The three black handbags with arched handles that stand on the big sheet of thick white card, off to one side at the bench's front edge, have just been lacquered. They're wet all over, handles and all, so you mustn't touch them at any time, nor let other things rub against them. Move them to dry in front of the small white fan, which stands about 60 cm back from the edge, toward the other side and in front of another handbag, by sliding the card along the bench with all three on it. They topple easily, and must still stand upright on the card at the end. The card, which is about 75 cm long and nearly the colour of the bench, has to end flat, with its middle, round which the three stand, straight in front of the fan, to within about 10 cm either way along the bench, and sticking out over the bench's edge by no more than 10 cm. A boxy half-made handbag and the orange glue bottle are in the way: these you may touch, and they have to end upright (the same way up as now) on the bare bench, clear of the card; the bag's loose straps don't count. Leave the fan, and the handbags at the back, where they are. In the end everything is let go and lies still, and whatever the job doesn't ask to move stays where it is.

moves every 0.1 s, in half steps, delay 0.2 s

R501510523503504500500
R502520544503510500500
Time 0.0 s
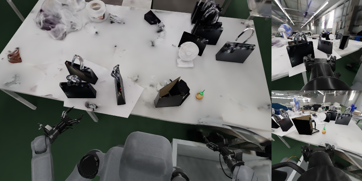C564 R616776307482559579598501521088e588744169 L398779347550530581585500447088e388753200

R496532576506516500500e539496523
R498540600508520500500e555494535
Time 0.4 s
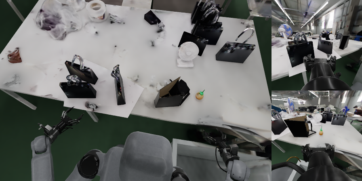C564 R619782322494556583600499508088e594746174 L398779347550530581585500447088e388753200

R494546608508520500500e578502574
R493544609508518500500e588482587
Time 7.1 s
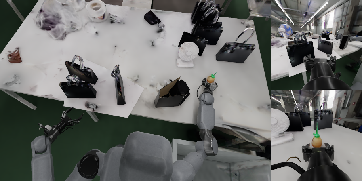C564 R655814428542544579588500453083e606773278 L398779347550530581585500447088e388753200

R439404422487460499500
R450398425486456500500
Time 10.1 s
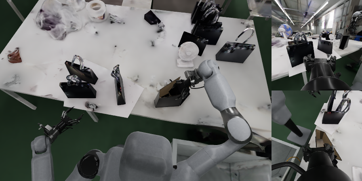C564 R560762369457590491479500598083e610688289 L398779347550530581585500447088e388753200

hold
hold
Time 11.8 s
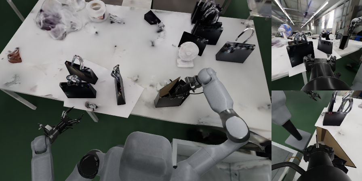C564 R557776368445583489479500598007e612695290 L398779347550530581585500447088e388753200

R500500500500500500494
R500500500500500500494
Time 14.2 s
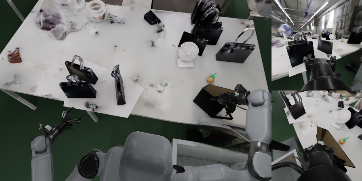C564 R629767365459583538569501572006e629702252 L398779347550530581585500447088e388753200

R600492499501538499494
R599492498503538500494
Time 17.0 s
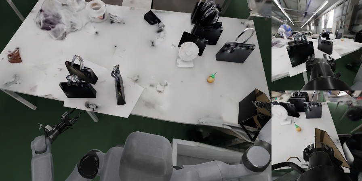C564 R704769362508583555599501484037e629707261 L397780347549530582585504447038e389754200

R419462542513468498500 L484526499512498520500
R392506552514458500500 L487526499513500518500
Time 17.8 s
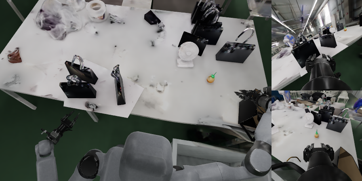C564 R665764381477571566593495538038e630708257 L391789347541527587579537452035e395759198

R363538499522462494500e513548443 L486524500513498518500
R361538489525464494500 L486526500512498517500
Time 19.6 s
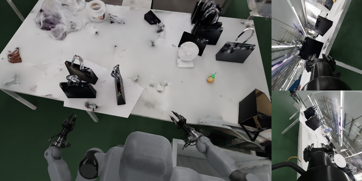C564 R554800347440518578527413541038e632725233 L378806350524510597535592482035e409779203

R370548456529486484500 L494530503509500520500
R370548465528486485500e484590578 L493528504510500518500
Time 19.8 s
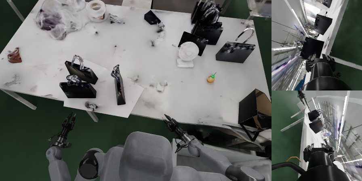C564 R541805343437513577518406530038e632729243 L377808351524507597527595486035e407778203

R371544476527486487500e473602566 L490524510510498518500e492510514
R377542487524488490500 L492526512510498518500e486504514
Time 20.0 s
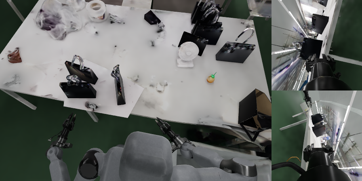C564 R530809340434509575513403523038e631735250 L377810351523506597521597489035e406778204

R371534502521486492500 L495528517510498518500
R373532509518486492500 L495534520510498518500
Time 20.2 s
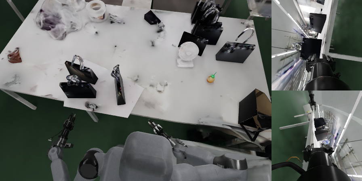C564 R514815338430505572506401512038e627747260 L375812352522503598513599494035e406780206

R390526514514488494500e450576549 L496532524509498514500e470502526
R410522516508490497500e455564529 L499534527506498511500e454488525
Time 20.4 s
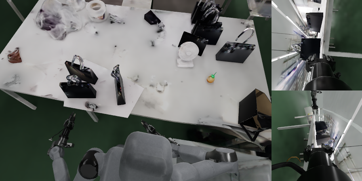C564 R500818339427502568503400505038e622756267 L375815354521501598505600498035e405782209

R440516517504496498500 L509532522502502507500
R452508512504496498500 L508528518
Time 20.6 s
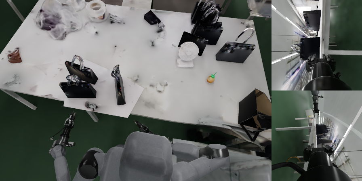C564 R491821340424501565501400503038e617763272 L374817357520498598500600502035e402782211

R478504506 L503512511e473488511
R494500503 L502504504e475482503
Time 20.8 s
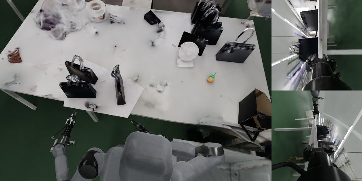C564 R485822341423500564501400501038e614766274 L375820359520499598500600501035e399781213

L504506498
L504506498
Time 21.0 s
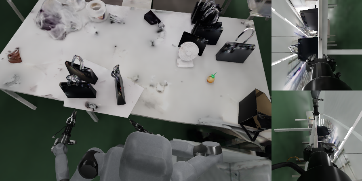C564 R484822341423500564501400501038e613767275 L374820360520498598500600502035e398781213

L501504499
L501504499
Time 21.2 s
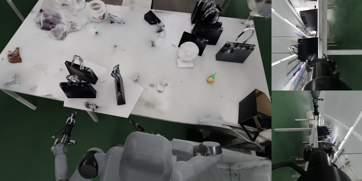C564 R485822341423500564500400501038e613767275 L375820360520498598500600502035e397780213

hold
hold
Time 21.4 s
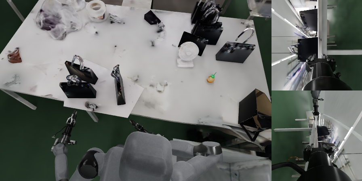C564 R485822341423500564500400501038e613767275 L375820359520498598500600502035e397780213

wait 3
R478498518 L505500518
R456498535 L508498535
R443496545 L511494546e468496528
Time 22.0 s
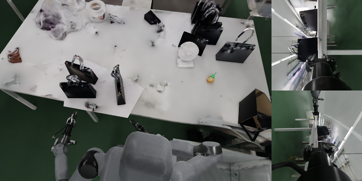C564 R484822342423501564500400501038e612768277 L375821360520499598500600501035e397781214

R449500545 L511494546e463490531
R461502538e469526515 L514500535
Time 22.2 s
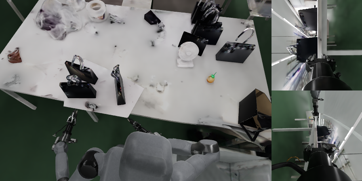C564 R479821346423500564501400501038e609769279 L375820364520499598500600501035e396781216

R471500530e478524506 L509500525
R486504514 L503498514
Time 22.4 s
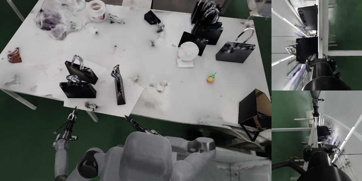C564 R474821350423500564500400501038e606771282 L376820368520498598500600502035e392780219

R492502503 L502498507e490494504
R499506499 Le492494503
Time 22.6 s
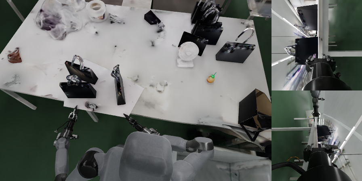C564 R472821353423500564500400500038e604773282 L377820370520499598500600501035e392780220

R499504499
R497502500
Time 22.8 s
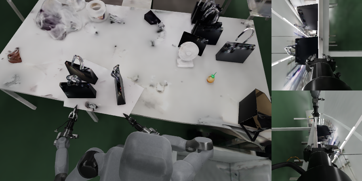C564 R472821353423500564500400500038e604773283 L377820371520498598500600502035e391780221

hold
hold
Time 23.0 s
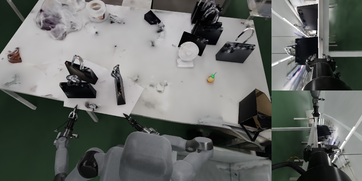C564 R471821353423500564500400501038e604773283 L377820371520498598500600502035e390780221

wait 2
R500500500500500500462 L500500500500500500465
R500500500500500500462 L500500500500500500465
R500500500500500500474 L500500500500500500477
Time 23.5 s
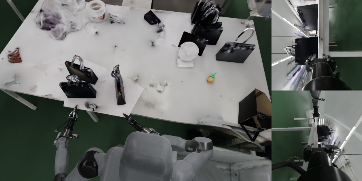C564 R471821353423500564500400501026e604773283 L377820371520498598500600502023e390780221

R500500500500500500493
hold
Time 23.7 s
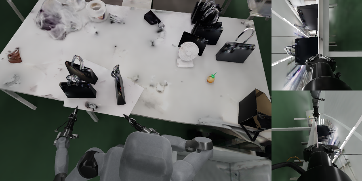C564 R471821353423500564501400500002e604773283 L377820371520499598500600501002e390780221

hold
hold
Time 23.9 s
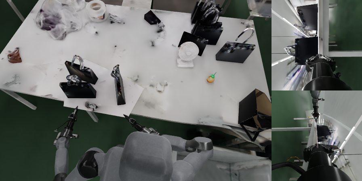C564 R471821353423500564501400500002e604773282 L377820370520499598500600502002e391780220

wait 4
R507502498 L507500498
R514502497500502500499 L514500497500502500498
R527502495 L525500497500506500498
R534502494500506500499 L535500495500506500498e487484496
R545502493500508500499 L547500495500508500498e486482495
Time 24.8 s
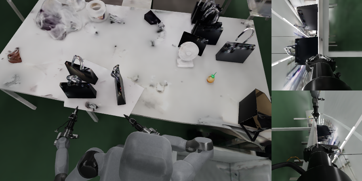C564 R473821352423500564501400501002e605773282 L379820370521498598500600502002e390779220

R551502493500508500499 L552500492499510501498
R564502494501508499499 L563500491499512501498
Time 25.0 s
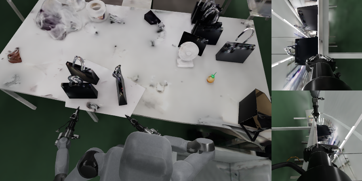C564 R475821352424500565501400501002e606772280 L381820370522498597500600502002e390778220

R571502493501510499499e534490447 L570500490500512500498
R579502490501512499499e537488438 L579500487499512499498
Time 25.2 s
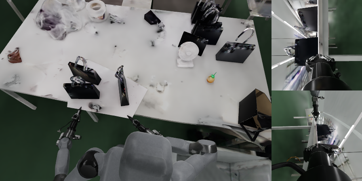C564 R482821351426500567501400501002e610771276 L388820369526499596500600501002e389777219

R585502489500512500499 L583500485499512499498
R589502491500512500499 L587500487500514500498
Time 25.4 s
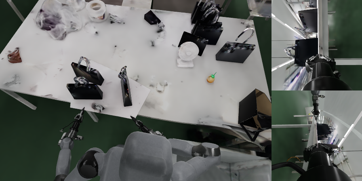C564 R489821349428499570501400500002e613769271 L395820367530499595500600501002e390777218

R589502491500512500499 L589500485500514500498e496492496
R586502491499514499499 L586498485500514500498e496492496
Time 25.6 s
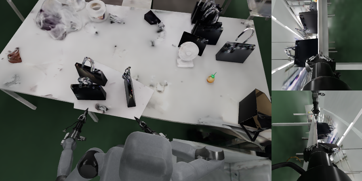C564 R495821348430499572501400500002e616768267 L401820366533499594500600501002e390777217

R586502491499514499499e528476441 L587498484500514500498
R587502489501512499499e524476440 L589500485500514500498
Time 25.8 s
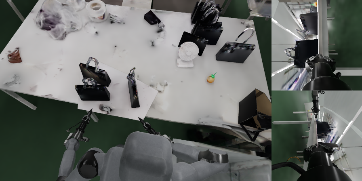C564 R503821347433499574501400500002e619765262 L409820365537499593500600501002e390776216

R589502488501512499499 L589498485500514500498
R589502491501512499499 L589498485500514500498
